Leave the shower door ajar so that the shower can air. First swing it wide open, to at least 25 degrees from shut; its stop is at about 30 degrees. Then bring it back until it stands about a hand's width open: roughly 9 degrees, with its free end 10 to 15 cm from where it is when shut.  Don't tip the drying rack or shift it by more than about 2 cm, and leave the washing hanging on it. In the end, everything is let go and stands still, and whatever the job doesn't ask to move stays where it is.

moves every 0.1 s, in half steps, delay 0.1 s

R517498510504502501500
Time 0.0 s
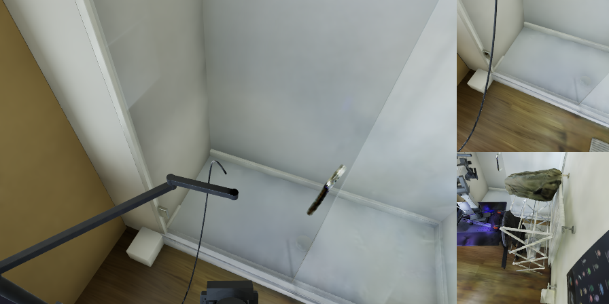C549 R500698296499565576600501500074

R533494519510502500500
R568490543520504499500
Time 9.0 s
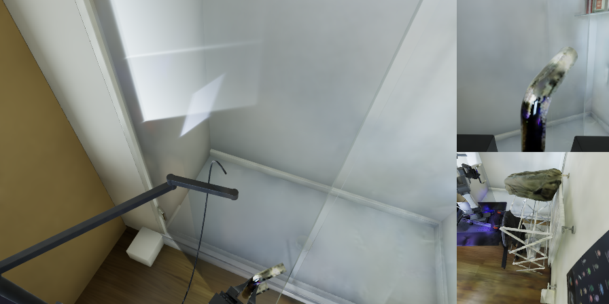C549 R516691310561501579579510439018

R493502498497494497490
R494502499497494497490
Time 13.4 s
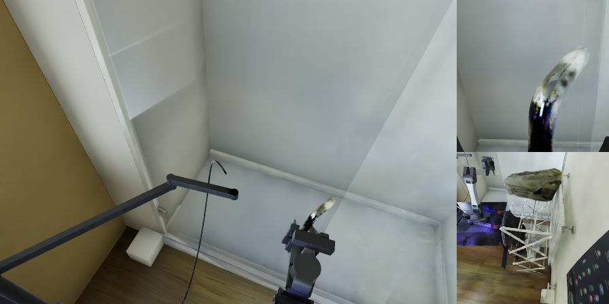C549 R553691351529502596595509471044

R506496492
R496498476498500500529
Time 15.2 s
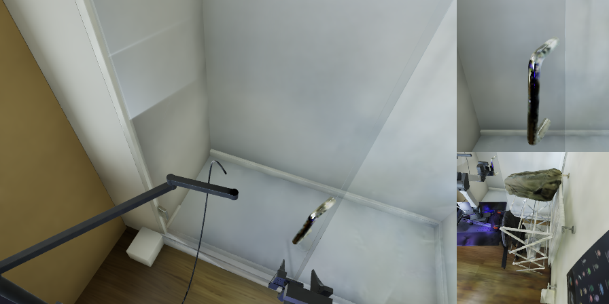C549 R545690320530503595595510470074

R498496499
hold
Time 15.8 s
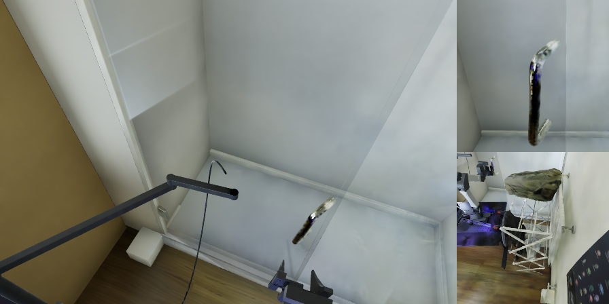C549 R545690320530502595595509470074

hold
hold
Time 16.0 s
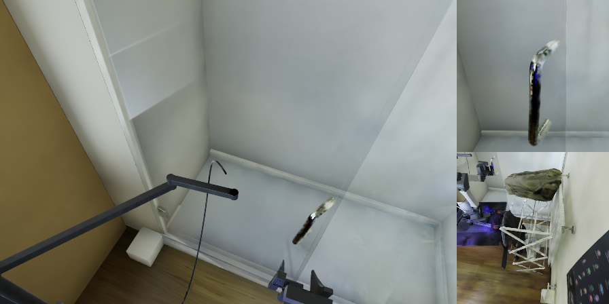C549 R545690320530502595595509470074

hold
hold
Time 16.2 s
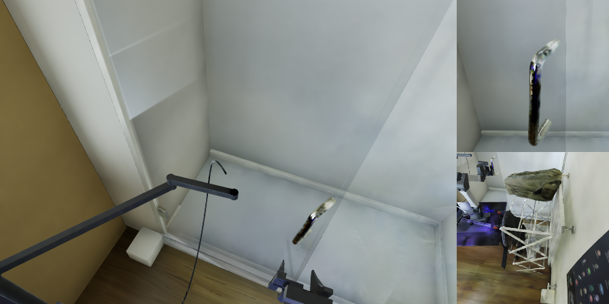C549 R545690320530502595595510470074

hold
hold
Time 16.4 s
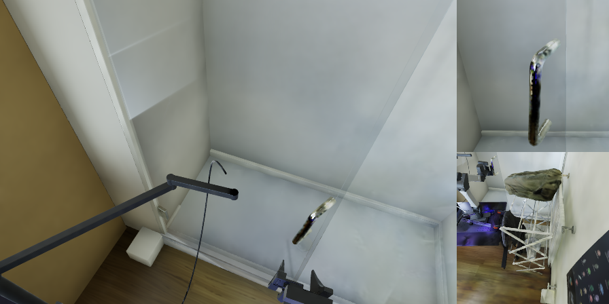C549 R545690320530502595595510470074

hold
hold
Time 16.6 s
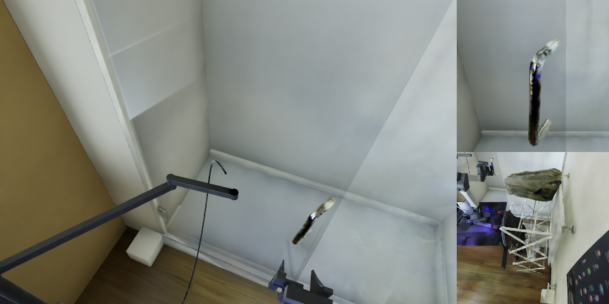C549 R545690320530502595595510470074

done
